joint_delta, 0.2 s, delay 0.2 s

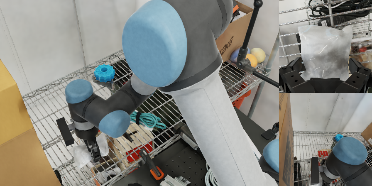R joints -169 -54 117 -153 -90 -66, 495 233 21, 0 0 -100, 97 -22 0, 85. Camera -61 483 897, 53 -45 -72, -65 -76 0

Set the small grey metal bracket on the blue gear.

R499445497558500508501
